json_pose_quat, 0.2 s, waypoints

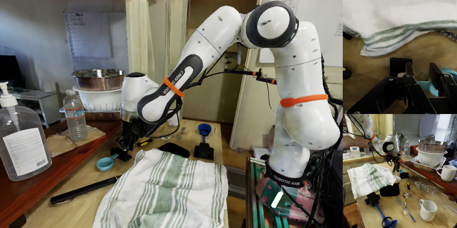R 613 125 87, 17 -2 -98, 11 99 0, 30. Camera 208 629 519, 35 -86 -38, -92 -39 4
{"arm": {"position": [0.613, 0.125, 0.087], "rotation": [0.088, 0.057, 0.994, -0.006], "gripper": 0.030}}

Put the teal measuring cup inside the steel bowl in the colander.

{"arm": {"position": [0.629, 0.117, 0.079], "rotation": [0.148, 0.067, 0.987, -0.013]}}
